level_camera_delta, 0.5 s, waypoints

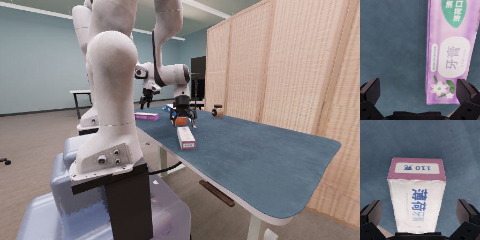R 21 237 722, 6 87 -49, 99 1 14, 85. L -275 210 1110, -25 97 7, -30 -1 -95, 85. Camera 291, 0 27 96, 100 0 0

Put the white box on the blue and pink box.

R500538505500504499460 L501500501500500500501
